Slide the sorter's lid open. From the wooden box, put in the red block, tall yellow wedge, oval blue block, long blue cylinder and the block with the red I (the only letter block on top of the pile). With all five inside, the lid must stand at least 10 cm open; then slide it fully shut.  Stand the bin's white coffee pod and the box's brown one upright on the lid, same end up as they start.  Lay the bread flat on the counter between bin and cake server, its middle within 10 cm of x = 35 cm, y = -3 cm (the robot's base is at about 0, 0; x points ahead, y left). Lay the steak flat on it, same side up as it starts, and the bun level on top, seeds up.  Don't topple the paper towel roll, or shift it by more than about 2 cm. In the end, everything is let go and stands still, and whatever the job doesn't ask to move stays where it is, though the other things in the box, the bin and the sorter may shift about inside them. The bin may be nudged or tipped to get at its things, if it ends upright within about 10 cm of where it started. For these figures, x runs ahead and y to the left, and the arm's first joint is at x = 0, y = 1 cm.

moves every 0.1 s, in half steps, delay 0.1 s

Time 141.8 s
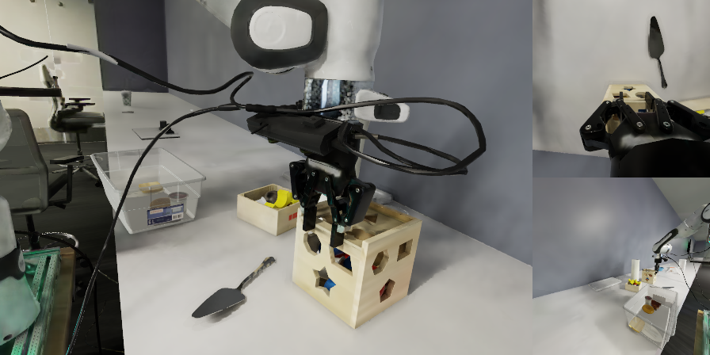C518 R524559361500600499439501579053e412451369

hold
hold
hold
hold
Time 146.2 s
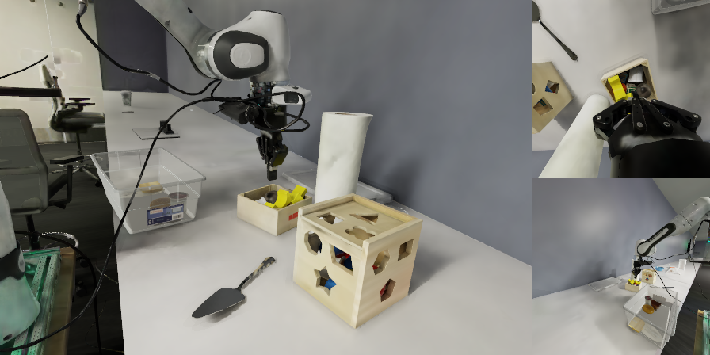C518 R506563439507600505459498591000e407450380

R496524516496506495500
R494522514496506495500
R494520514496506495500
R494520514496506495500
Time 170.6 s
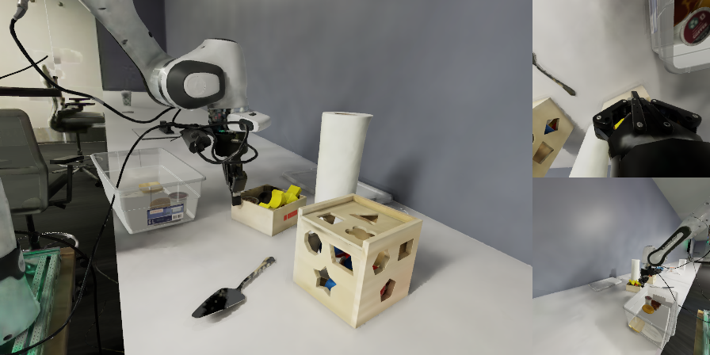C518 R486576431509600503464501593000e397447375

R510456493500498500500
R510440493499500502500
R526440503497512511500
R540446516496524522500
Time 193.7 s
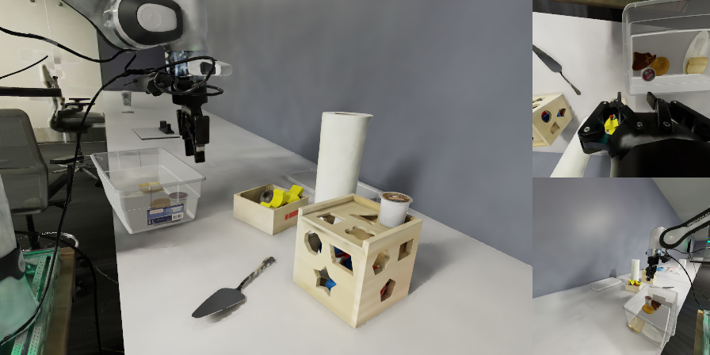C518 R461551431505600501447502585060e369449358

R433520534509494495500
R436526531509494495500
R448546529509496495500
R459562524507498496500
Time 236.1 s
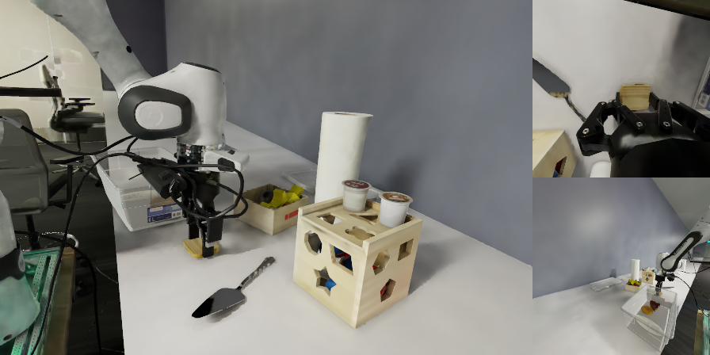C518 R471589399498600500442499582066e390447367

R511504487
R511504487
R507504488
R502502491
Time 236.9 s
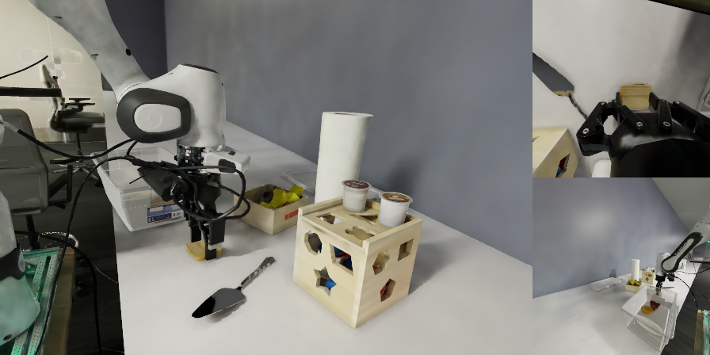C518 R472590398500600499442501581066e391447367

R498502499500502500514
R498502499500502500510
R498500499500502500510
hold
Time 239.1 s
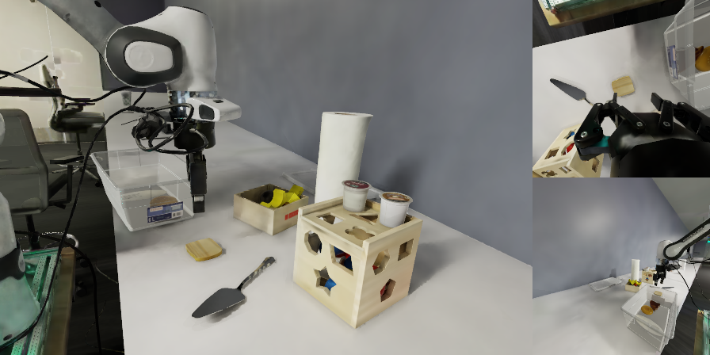C518 R469566404502600499477501597076e369449360

R460442534504556505500
R457450539504556505500
R454456542504556505500
R451464545502556506500
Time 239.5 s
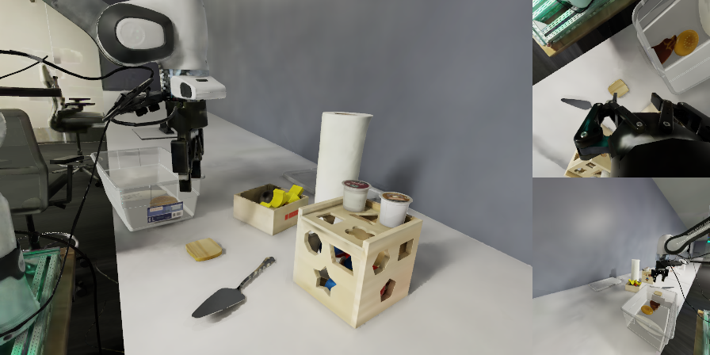C518 R464558409503600500506500600076e362451359

R449470548502554506500
R448476550502554506500
R447480553504554505500
R445486555504554505500
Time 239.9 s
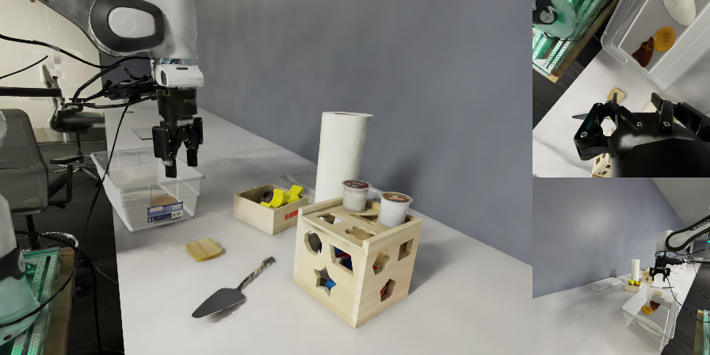C518 R459555417503600500534499594076e357453359

R444490558504554505500
R442494558502554506500
R440496559502556506500
R442504558502554506500
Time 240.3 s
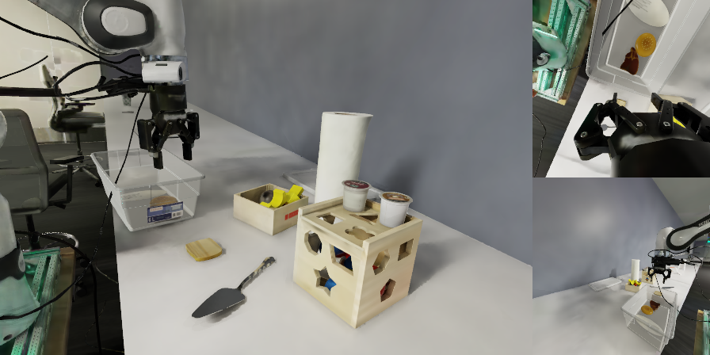C518 R452554425504600500558497581076e353454361

R443510556504554507500
R454530542504542507500
R467550530502532508500
R483574513502520506500
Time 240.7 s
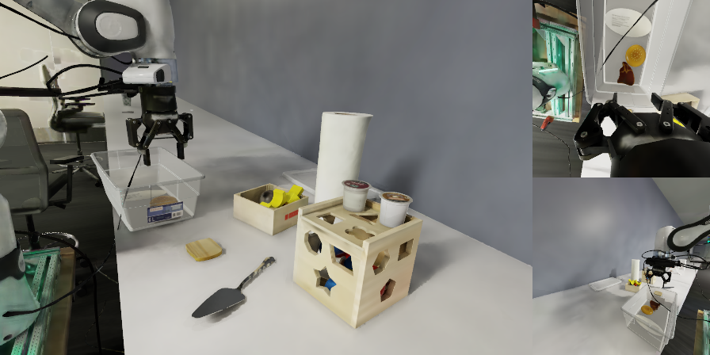C518 R445556433504600500576497564076e351455362

R493590504502510506500
R498594501504506507500
R498586501504504507500
R497562503504502507500
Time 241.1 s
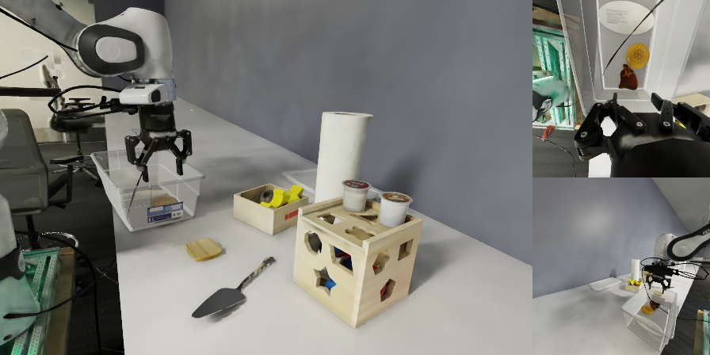C518 R444566433504600500580497560076e353454365

R495550506502500506500
R496542507504500505500
R496540507
R495538506504500505500
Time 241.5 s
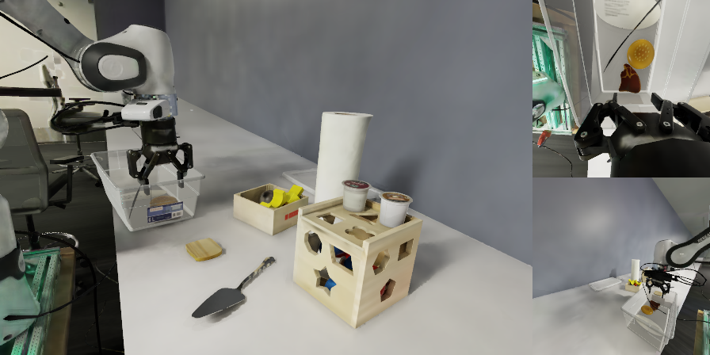C518 R445573432504600500580497560076e358452368

R495536506502500506500
R495534506502500506500
R495532506502500506500
R495532506504500505500
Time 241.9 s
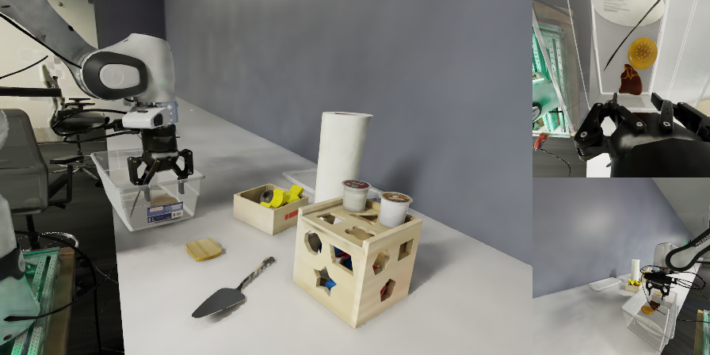C518 R445576432504600500580497560076e360451369

R495528504504502505500
R495522504
R495516504
R495512506
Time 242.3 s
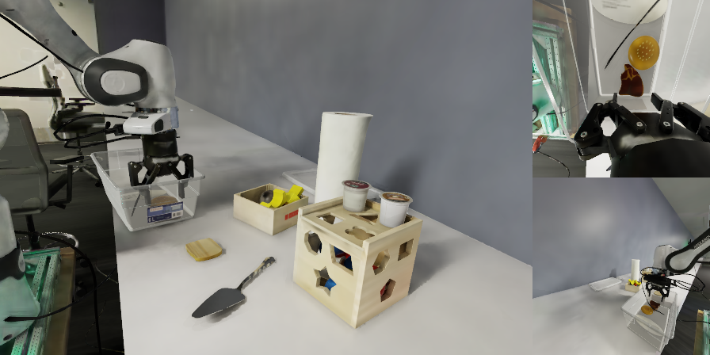C518 R445579432503600500581497559076e362450371

R495510506
R495508504
R499506502
hold
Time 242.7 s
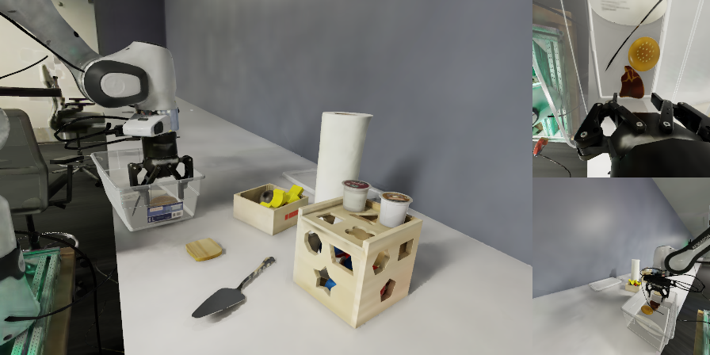C518 R444580432502600501581498558076e363450371

hold
hold
hold
hold
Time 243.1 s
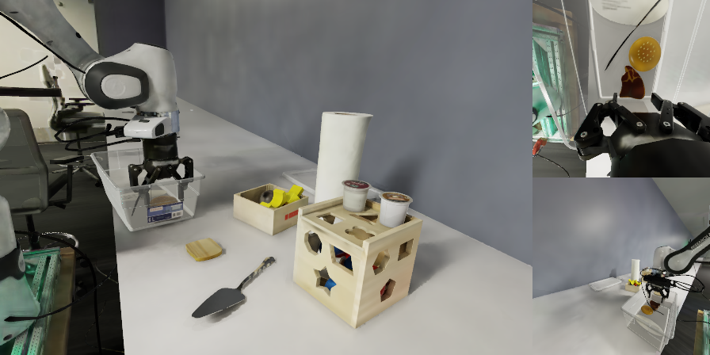C518 R444581432501600501581498559076e364450372

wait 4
R499506504
R497516505500502500500
R497526505
R496530501
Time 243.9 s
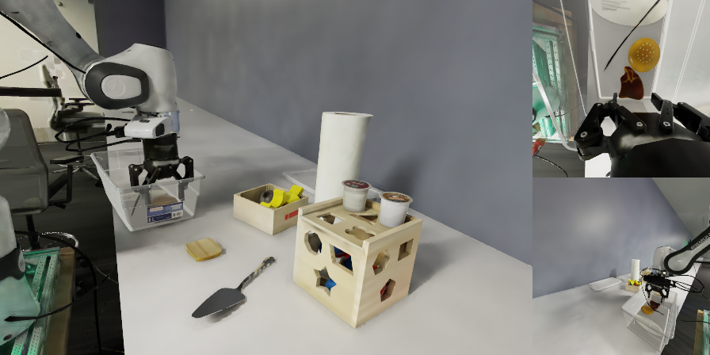C518 R444581433502600502581498559076e364449372

R497532497
R496528495
R496526495
R496526493
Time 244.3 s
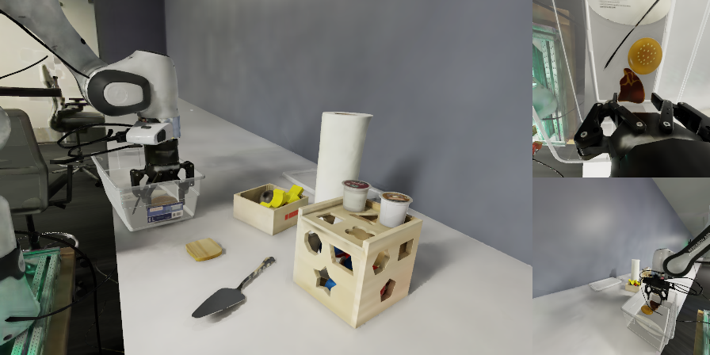C518 R444584434501600502580498559076e368449374

R496526493
R495526491
R495520491
R495514491
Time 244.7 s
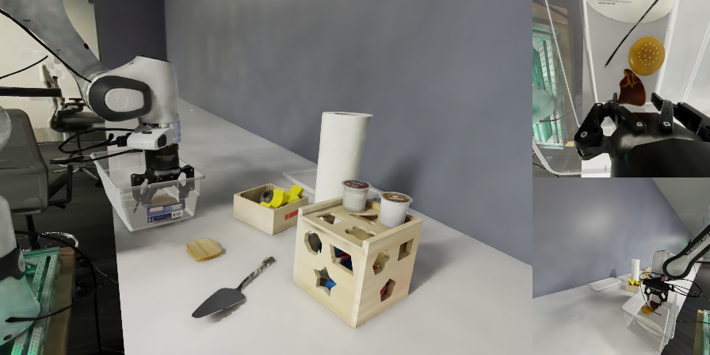C518 R444587434501600502580498560076e371448375

R495510491
R498508492
R498506492
R497506490
R496506493
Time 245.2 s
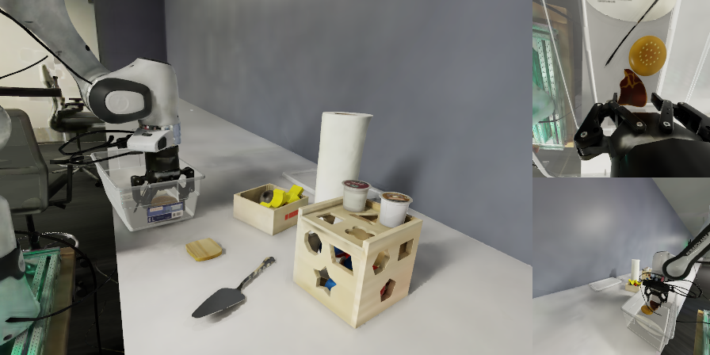C518 R444588434501600502580498559076e372448376

R496504495
R499502496
hold
hold
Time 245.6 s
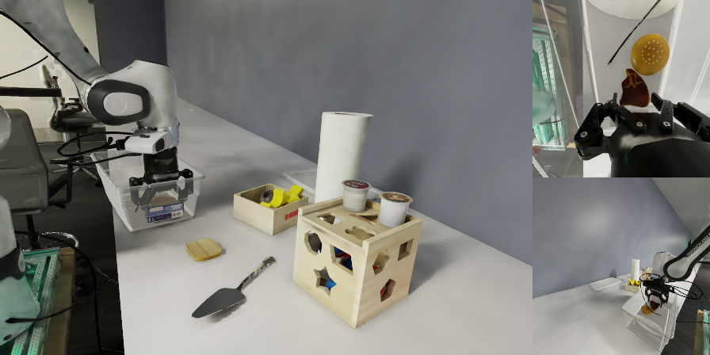C518 R444588433501600502581498558076e372448376

hold
hold
R502498499498500499460
R502498499498500501460
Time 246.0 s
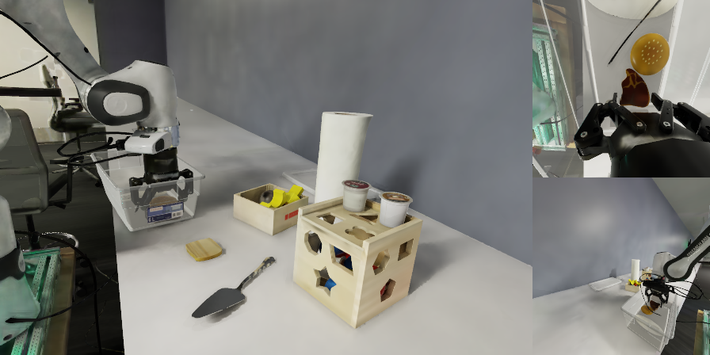C518 R444588433501600501582498558074e372448376

R500498500500500500460
R500500500500500500460
R500500500500500500460
R500500500500500500460
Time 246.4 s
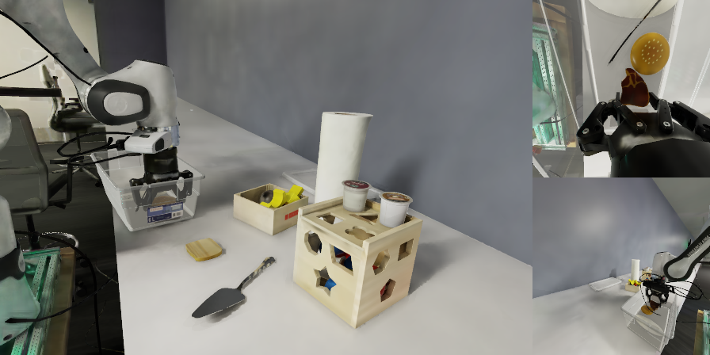C518 R444588433501600501582498558066e371448376

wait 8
R500480500
R500460500
R499434502
R497412503
R491380511
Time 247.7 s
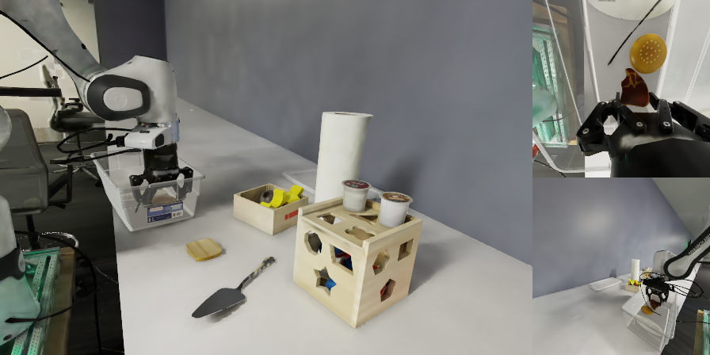C518 R444585433502600500582498558066e368449374

R485356519
R481344522
R479340521
R490372503502496501490
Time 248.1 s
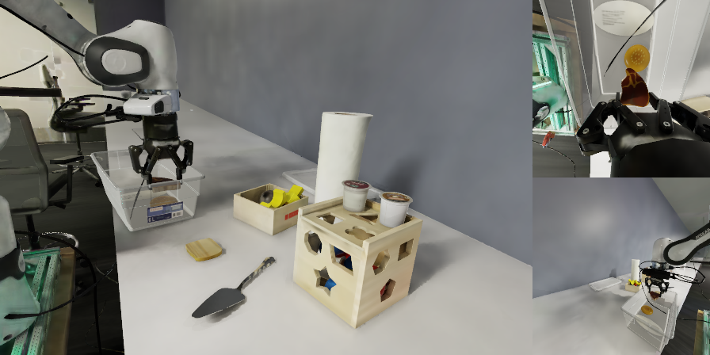C518 R444570435502600500582499557066e357452369

R501404487502494501490
R521444463501490504490
R536472444502486506490
R548486434500482508490
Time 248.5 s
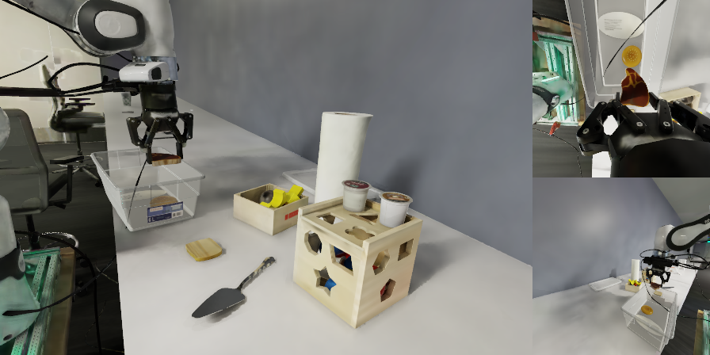C518 R445554434505600500582496558066e348456365

R540492445502484508490
R542498442502484508490
R545500439500482508490
R552502433500480508490
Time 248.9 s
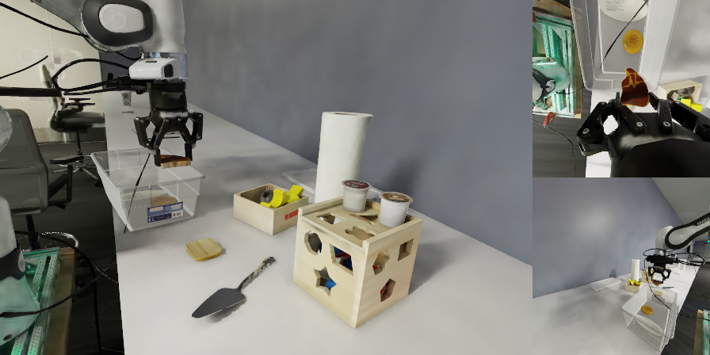C518 R454552423504600500578497562066e350455365

R543502446502484508490
R547506447504482505490
R553508447504480505490
R562510441503480503490
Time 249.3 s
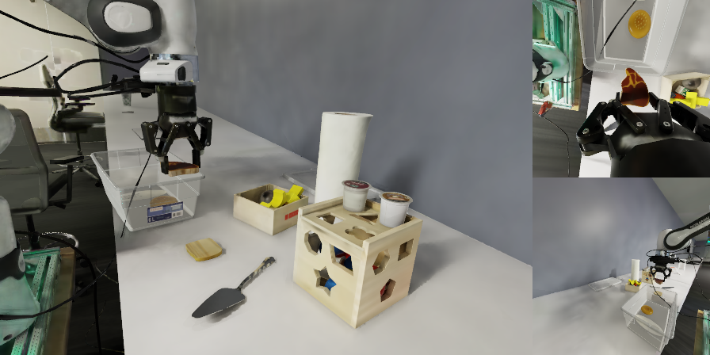C518 R460553413502600499575499567066e353454366

R553508453504482505490
R555518453504482505490
R558528454503480503490
R551530460503480503490
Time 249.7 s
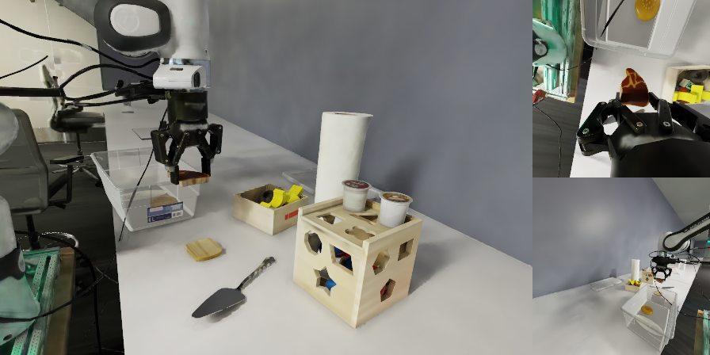C518 R467555405502600499570499571066e358452367

R544546466504480505490
R536558473504480505490
R529576483501480504490
R518592489501480504490
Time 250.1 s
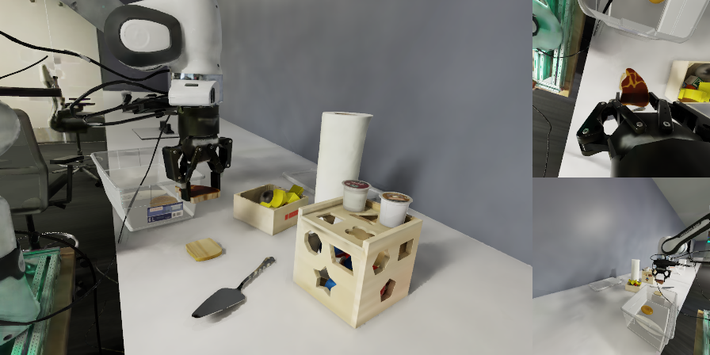C518 R473562399502600500565499576066e365449368

R509598493501482504490
R505584494503484503490
R507572494503488503490
R509558493502490501490
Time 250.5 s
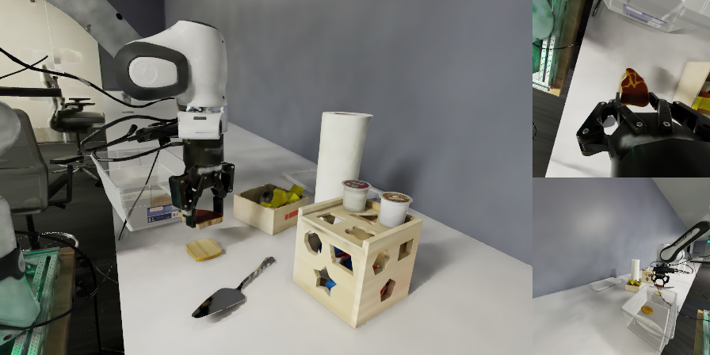C518 R474574399501600500560500580066e375447370

R508550491502492501490
R508544491502494501490
R505538490501494502490
R505532490500494500490
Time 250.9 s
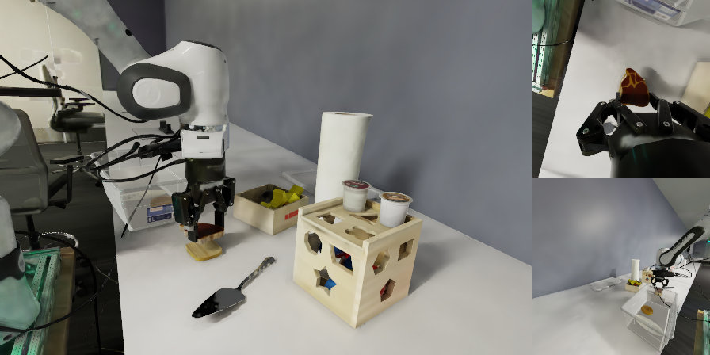C518 R475581398500600500559500580066e382447371

R505528490500494500490
R504526491502494499490
R504526491
R504524491
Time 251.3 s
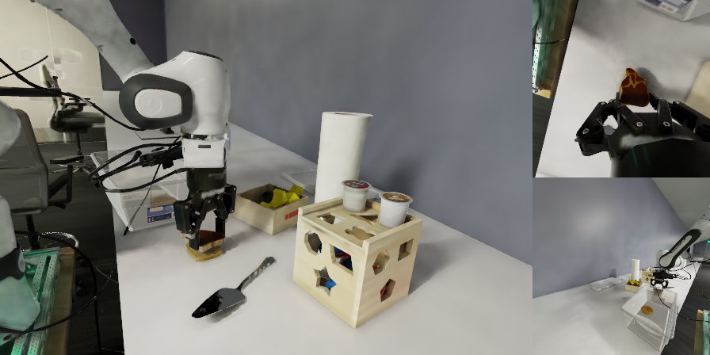C518 R475584398500600500559500581066e385446372

R502518491
R502514491
R502508491
R502506491
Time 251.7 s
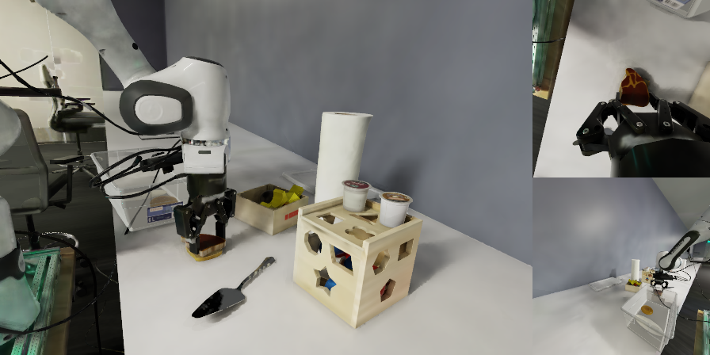C518 R476587398500600500559500581066e388446372

R502506491
R502504491
R500504494
R499504496
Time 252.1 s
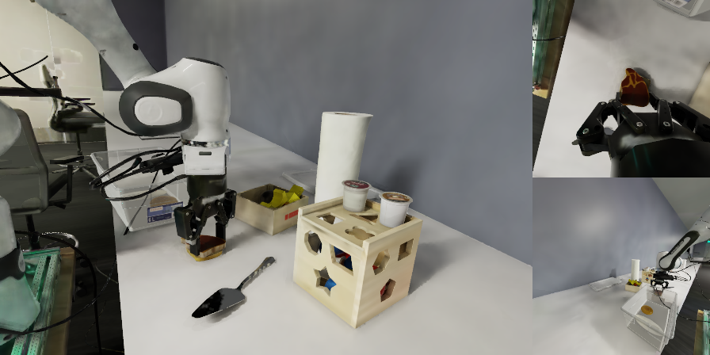C518 R476587397500600500558499582066e388446372

hold
hold
hold
hold
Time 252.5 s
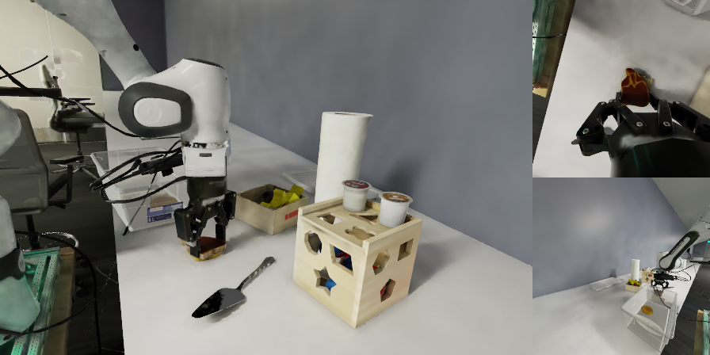C518 R476587397501600501557499582066e388446372

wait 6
R499500502501500502521
R499500502501500502521
R499500502501500502521
R501500502500500500514
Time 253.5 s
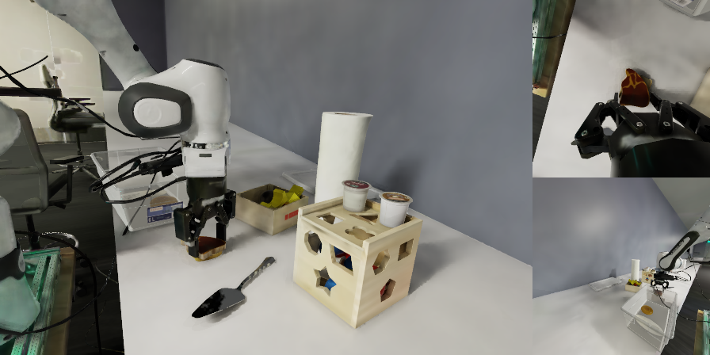C518 R476588397500600501557499582076e389446372

R502498499500500500506
R504496499
R504496499
R504496501
R504496501
R504496501
R504496501
R502496501
R502470499
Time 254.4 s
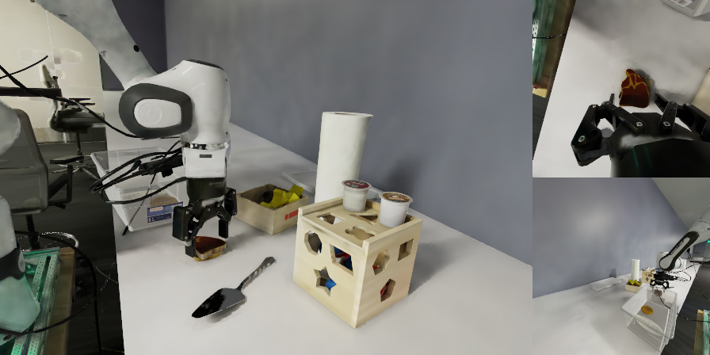C518 R476588397500600501557500582087e388447372

R500446500
R490418509500492500500
R482400518500484500500
R466388535500470500500
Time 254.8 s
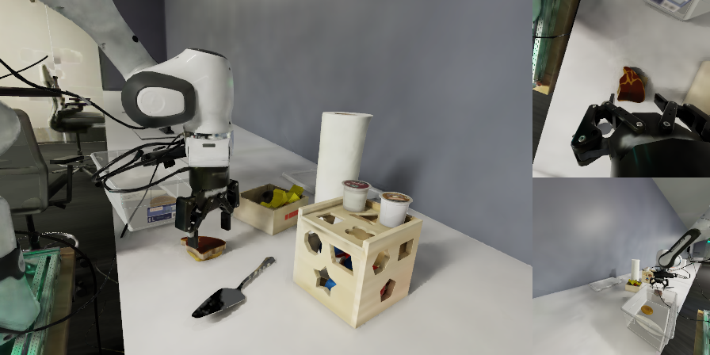C518 R477582398500600500555500583087e384447371

R454386549500458500500
R444392560500450500500
R439400563500448500500
R438420566501448502500
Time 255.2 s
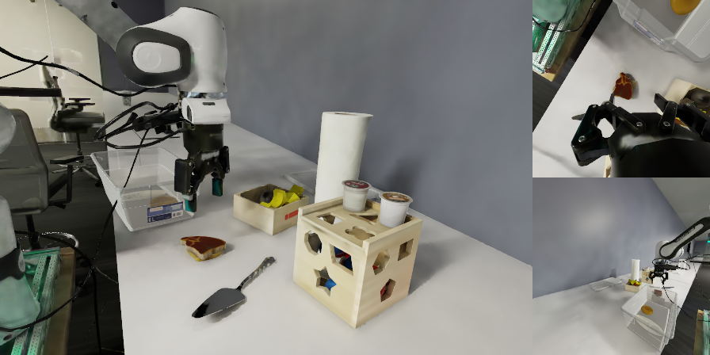C518 R472566405500600500537500593087e371448367

R438438568501450502500
R449460554501462502500
R450472556499462502500
R446478559499460502500
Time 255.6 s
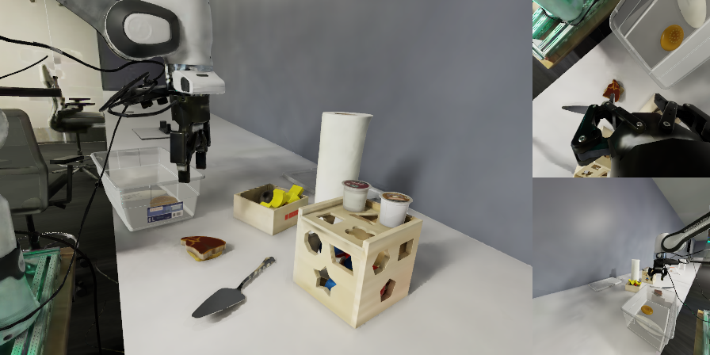C518 R464556415501600501514499599087e364450362

R451482554499464502500
R447484561498464501500
R444486566498462501500
R449488561498466501500
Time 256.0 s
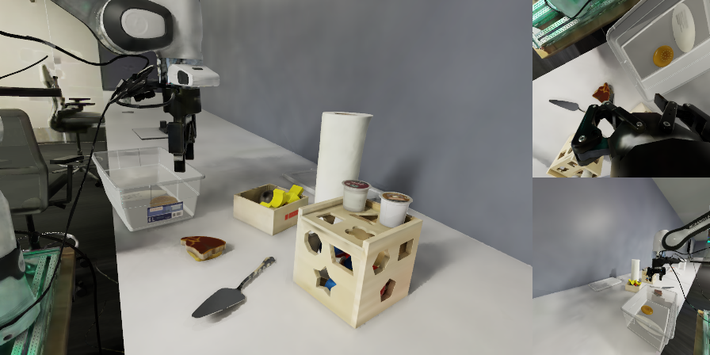C518 R458554424500600501494499600087e363450360

R445492564497464503500
R444494566497462503500
R449496562497464503500
R447498567497464503500
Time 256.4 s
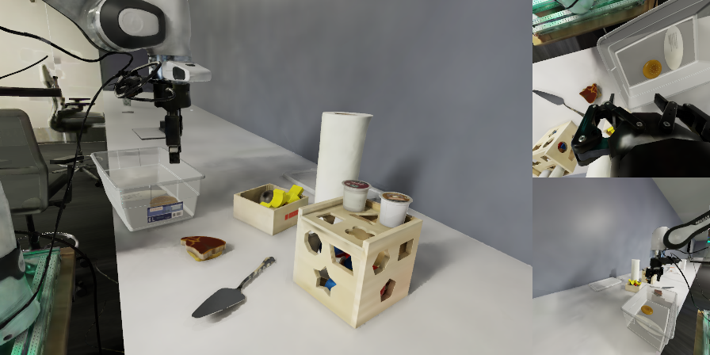C518 R451553432501600501478500598087e363451358

R446502572497462503500
R450504566497466503500
R451510568497466503500
R452516572497464503500
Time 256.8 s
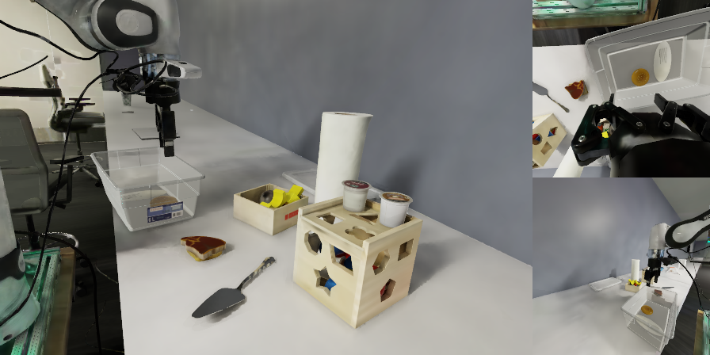C518 R442553443501600500458500591087e365450358

R461534561499470502500
R471552552499476502500
R485578535499486502500
R493594521499492502500
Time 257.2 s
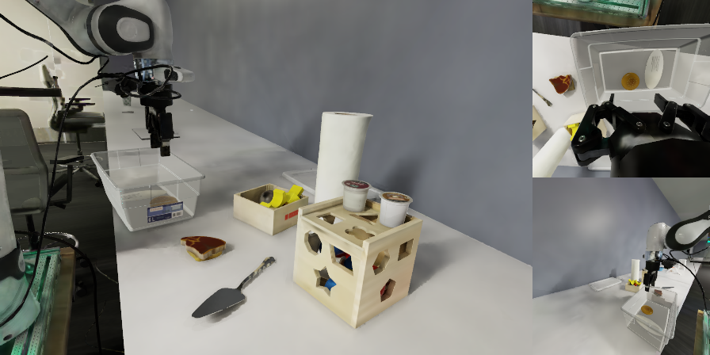C518 R436556451501600499445501584087e369449361

R497600511
R497590503
R498576501
R498562501
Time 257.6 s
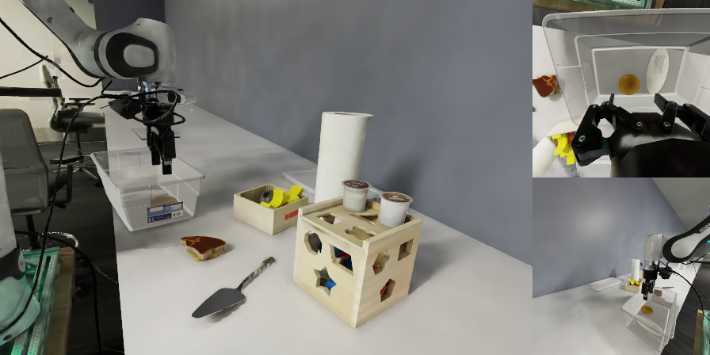C518 R436568453499600499443501582087e375447367

R500552500
R500544500
R501538498
R501534498
